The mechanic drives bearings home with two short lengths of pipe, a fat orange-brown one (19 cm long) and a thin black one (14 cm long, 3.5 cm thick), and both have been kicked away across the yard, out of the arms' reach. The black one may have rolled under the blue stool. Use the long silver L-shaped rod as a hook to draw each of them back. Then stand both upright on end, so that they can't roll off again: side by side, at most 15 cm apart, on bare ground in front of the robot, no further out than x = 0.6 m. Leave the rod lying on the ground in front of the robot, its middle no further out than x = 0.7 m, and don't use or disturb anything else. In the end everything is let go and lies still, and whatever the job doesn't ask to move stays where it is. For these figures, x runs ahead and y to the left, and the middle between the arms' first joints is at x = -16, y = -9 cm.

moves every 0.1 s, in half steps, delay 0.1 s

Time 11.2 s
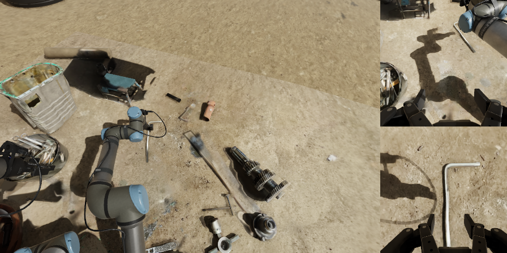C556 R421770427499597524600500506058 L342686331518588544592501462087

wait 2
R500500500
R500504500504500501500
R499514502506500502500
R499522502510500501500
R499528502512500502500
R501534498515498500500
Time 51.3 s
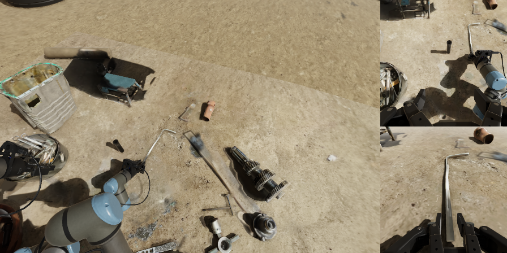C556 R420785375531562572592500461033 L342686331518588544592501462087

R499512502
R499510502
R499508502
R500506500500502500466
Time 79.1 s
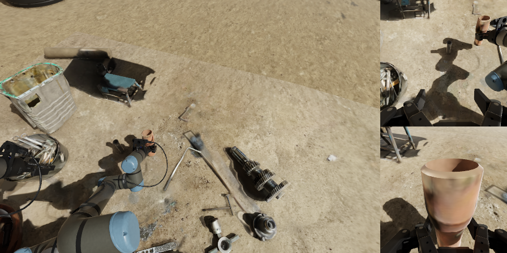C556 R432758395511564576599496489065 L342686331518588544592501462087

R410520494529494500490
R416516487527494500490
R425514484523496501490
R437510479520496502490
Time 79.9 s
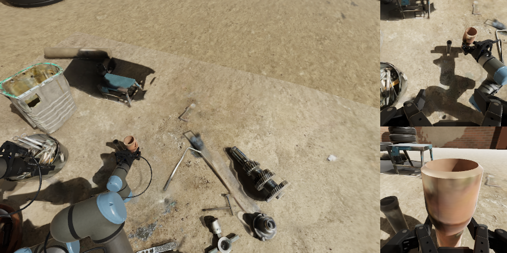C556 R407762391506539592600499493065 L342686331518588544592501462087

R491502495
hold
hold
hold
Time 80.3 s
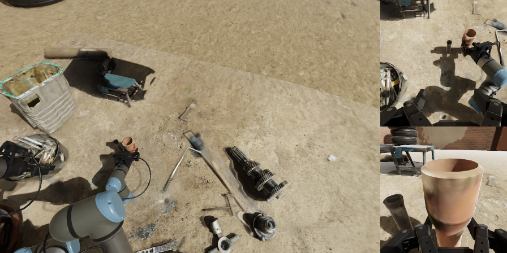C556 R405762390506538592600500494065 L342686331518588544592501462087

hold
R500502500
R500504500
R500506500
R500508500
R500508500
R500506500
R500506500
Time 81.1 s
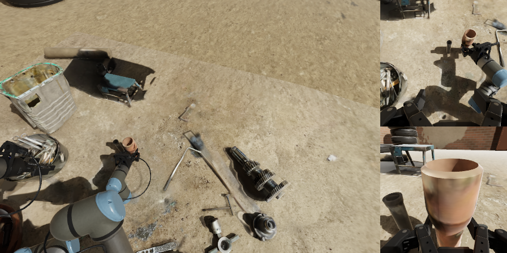C556 R405764390506538592600500494065 L342686331518588544592501462087

R500506500
R500506500
R499506502
R499506502
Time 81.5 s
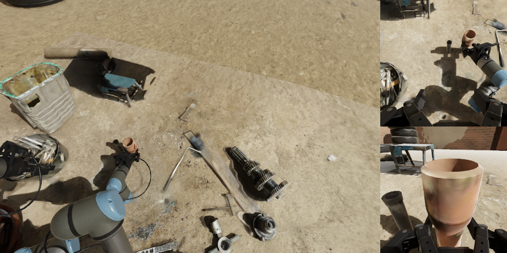C556 R405765389506538592600500494065 L342686331518588544592501462087

R499506502
R500506500
R500506500
R500506500
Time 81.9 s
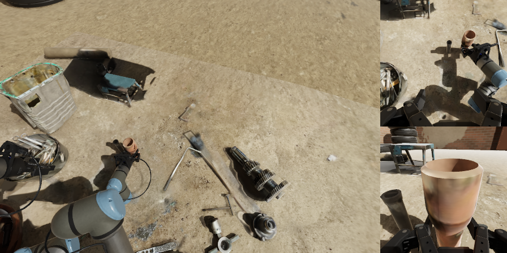C556 R405766389506538592600500494065 L342686331518588544592501462087

R499506502
R499506502
R499504502
R500504500
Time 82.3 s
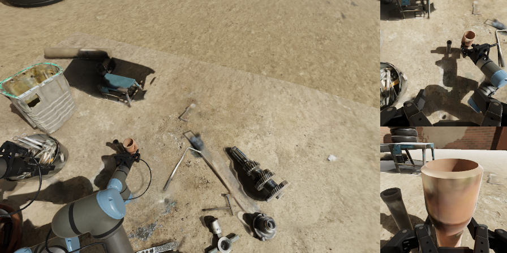C556 R405767390506538592600500494065 L342686331518588544592501462087

R500504500
R500506500
R500506500
R499504502
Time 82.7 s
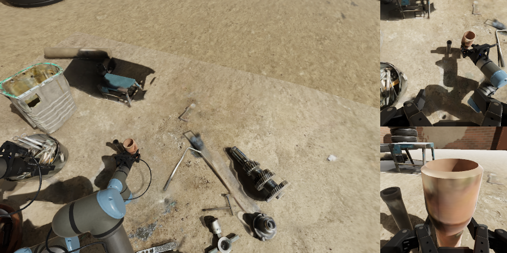C556 R405767389506538592600500494065 L342686331518588544592501462087

R499504502
R499504502
R500508500
R500506500
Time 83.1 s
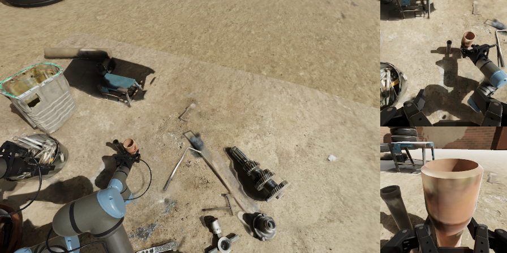C556 R405768389506538592600500494065 L342686331518588544592501462087

R500506500
R499506502
R499506502
R500500500
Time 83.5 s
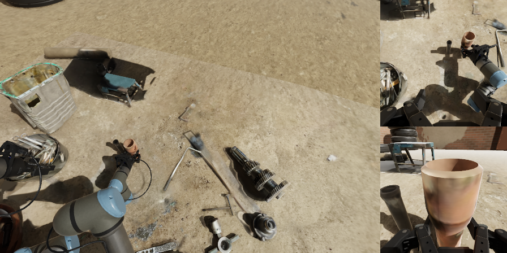C556 R406768390506538592600500494065 L342686331518588544592501462087

hold
hold
hold
R499500502500500500522
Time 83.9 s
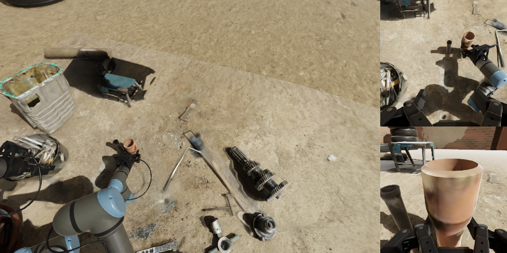C556 R406768390506538592600500494065 L342686331518588544592501462087

R499500502500500500522
R499500502500500500522
R500500500500500500516
hold
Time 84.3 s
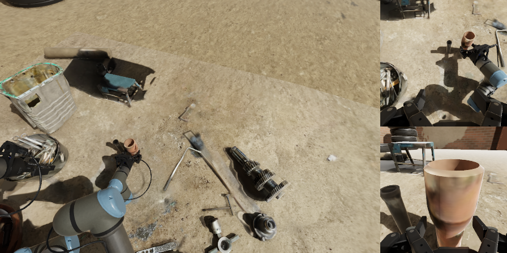C556 R405768390506538592600500494086 L342686331518588544592501462087

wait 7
R501494490
R499488481
R497462453
R494442436
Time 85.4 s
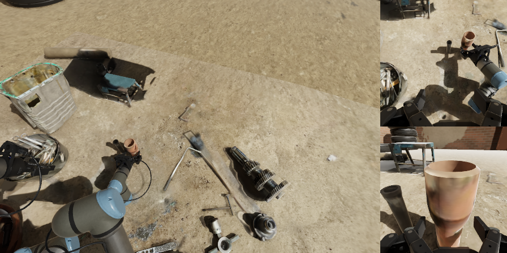C556 R406767387506538592600500494087 L342686331518588544592501462087

R495418425
R495414432
R496408438
R494410442
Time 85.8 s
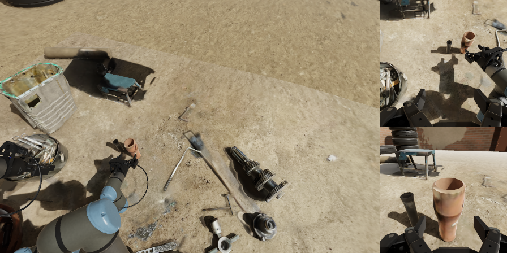C556 R405753375506538592600500494087 L342686331518588544592501462087

R495410446
R497410449
R497442468
R500474485
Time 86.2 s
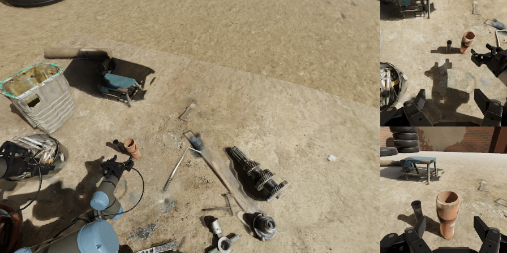C556 R404737366506538592600500494087 L342686331518588544592501462087

hold
hold
hold
hold
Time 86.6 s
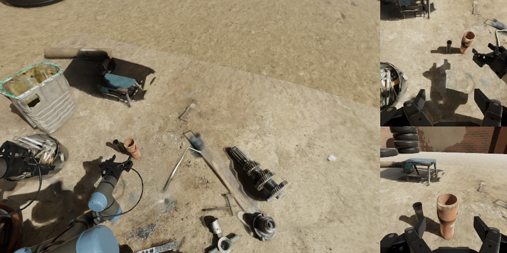C556 R404736365506538592600500494087 L342686331518588544592501462087

hold
hold
hold
hold
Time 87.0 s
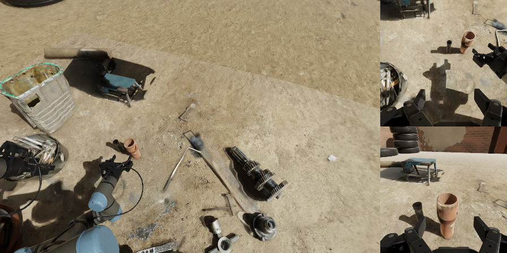C556 R404736365506538592600500494087 L342686331518588544592501462087

hold
hold
hold
hold
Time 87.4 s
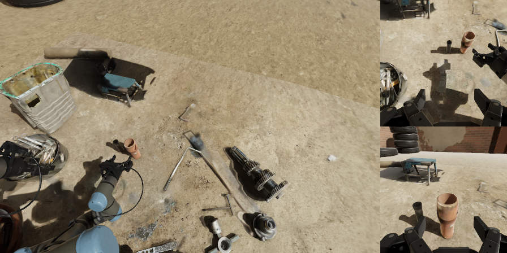C556 R404736365506538592600500494087 L342686331518588544592501462087

done
